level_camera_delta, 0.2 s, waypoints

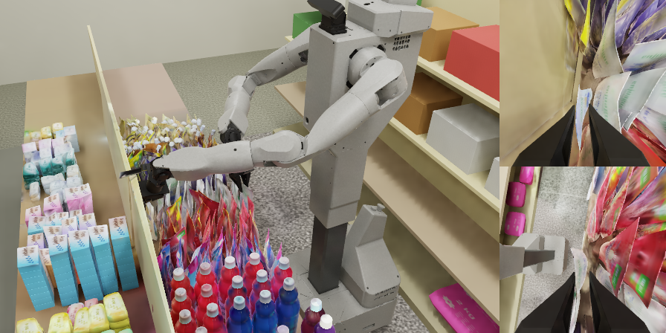R -24 1120 1486, 25 90 -36, -87 5 -48, 22. L -377 1118 1417, -34 88 32, 87 16 47, 22. Base. Camera 1298, 0 56 83, 100 0 0

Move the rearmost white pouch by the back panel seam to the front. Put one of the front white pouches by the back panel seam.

R500500500500500501501 L500501501500500500501 B500500500
